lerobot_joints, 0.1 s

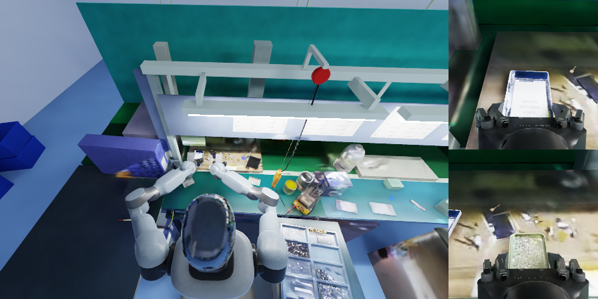R joints 0 80 -41 65 93 -22 59, 731 2 66, 72 -2 -69, -3 -100 -1, 62. L joints -3 -56 48 -69 -91 21 -33, 771 188 61, 77 -5 -63, -6 -100 1, 79. Camera -119 -37 1193, 66 1 -75, 2 -100 1
{"right_j1.pos": -0.2, "right_j2.pos": 79.9, "right_j3.pos": -41.5, "right_j4.pos": 65.3, "right_j5.pos": 93.4, "right_j6.pos": -22.3, "right_j7.pos": 59.3, "right_grip.pos": 60, "left_j1.pos": -3.0, "left_j2.pos": -55.7, "left_j3.pos": 48.3, "left_j4.pos": -69.2, "left_j5.pos": -91.3, "left_j6.pos": 20.6, "left_j7.pos": -33.5, "left_grip.pos": 77}

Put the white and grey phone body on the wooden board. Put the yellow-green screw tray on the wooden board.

{"right_j1.pos": -0.3, "right_j2.pos": 80.3, "right_j3.pos": -41.9, "right_j4.pos": 64.0, "right_j5.pos": 92.9, "right_j6.pos": -22.0, "right_j7.pos": 58.6, "right_grip.pos": 20, "left_j1.pos": -4.2, "left_j2.pos": -57.6, "left_j3.pos": 48.3, "left_j4.pos": -64.2, "left_j5.pos": -90.7, "left_j6.pos": 21.3, "left_j7.pos": -31.4, "left_grip.pos": 37}
